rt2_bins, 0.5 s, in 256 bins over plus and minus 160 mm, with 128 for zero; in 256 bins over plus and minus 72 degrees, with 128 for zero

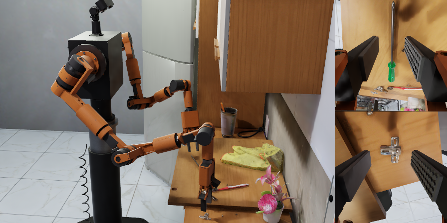R 541 -449 58, 1 0 -100, -31 -95 -1, 53. L 466 -7 89, 14 -36 -92, 93 38 0, 35. Camera 536 -1772 932, -11 93 -34, 99 11 0

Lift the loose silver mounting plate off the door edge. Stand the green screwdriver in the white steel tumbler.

0 128 127 96 127 128 127 71 130 127 96 128 128 127 179
